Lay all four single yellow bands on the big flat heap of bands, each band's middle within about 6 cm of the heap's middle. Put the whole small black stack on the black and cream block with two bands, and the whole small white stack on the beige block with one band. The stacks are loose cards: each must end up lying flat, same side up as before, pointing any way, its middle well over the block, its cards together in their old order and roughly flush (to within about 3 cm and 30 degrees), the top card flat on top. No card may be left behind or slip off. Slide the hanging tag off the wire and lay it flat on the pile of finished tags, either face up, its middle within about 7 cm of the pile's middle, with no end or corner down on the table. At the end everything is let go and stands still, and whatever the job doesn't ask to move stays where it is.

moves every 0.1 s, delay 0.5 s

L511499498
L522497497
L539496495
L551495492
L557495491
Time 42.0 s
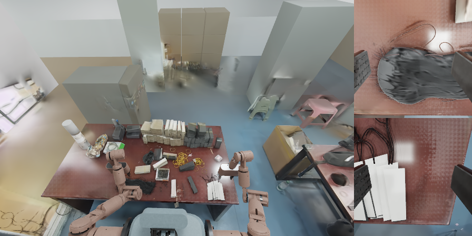C545 R592793369498600500600502497082e611760325 L386794377501600504600499498082e411761331

L557496491
L557498490
L558498490
L558498491500502500494
L557499491500502500494
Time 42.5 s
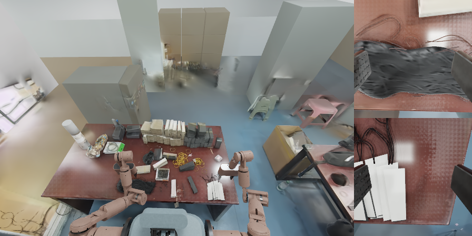C545 R592793369498600500600502497082e611760325 L404792374501600504600499500082e419762328

L557500491501502500492
L557500492501502500493
L557501492501502500490
L557502493501501499492
L557502493501501499491
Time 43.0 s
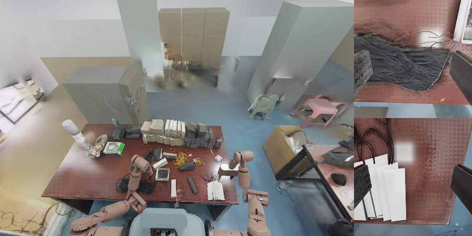C545 R592793369498600500600502497082e611760325 L435791369501600504600499501078e421764326

L556502493501501500493e502471524
L546507493501501500493e502475519
L536512495501501500495
L524517496
L516519496
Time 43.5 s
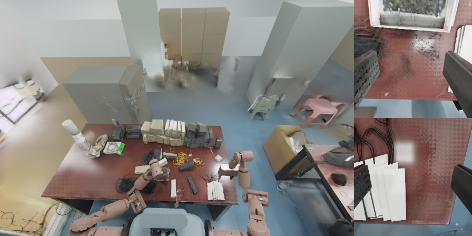C545 R592793369498600500600502497082e611760325 L469792363503600504600496502060e423757332

L508511497
L501503499
hold
hold
L500509499
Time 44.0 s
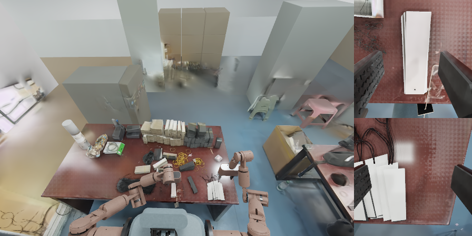C545 R592793369498600500600502497082e611760325 L487799360504600505600496502054e425749337

L500518499
L499521498
L499521498
L499512498e501509492
L499503499e503505495
hold
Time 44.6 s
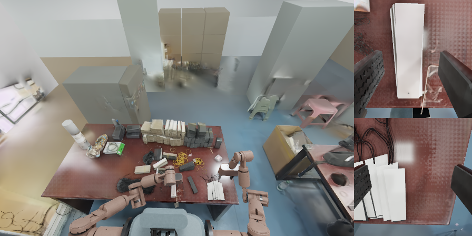C545 R592793369498600500600502497082e611760325 L489802359504600505600496501054e425750336

hold
hold
L500501500
L500502500
L500503500
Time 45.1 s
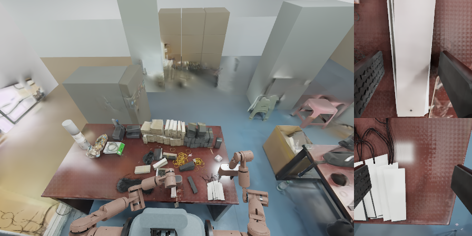C545 R592793369498600500600502497082e611760325 L488809359504600505600496502054e424754334

L500502500
L500502500
L500503500
Le504504495
Le504504494
L500502499
L500502500
L500500500
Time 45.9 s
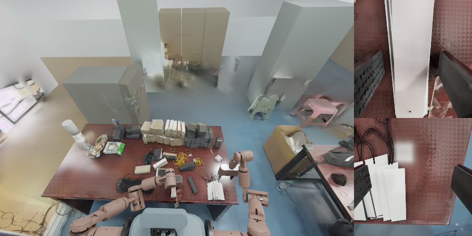C545 R592793369498600500600502497082e611760325 L488810358504600505600496501054e424755333

hold
hold
hold
L500501500500500500460
L500501500500500500460
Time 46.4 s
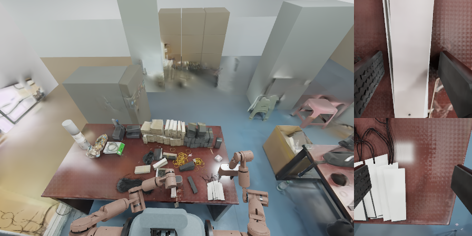C545 R592793369498600500600502497082e611760325 L488810359504600505600496501054e425756332

L500500500500500500468
L500500500500500500468
L500495500500500500468
L500490500
L500484500
L501480500
L501487501
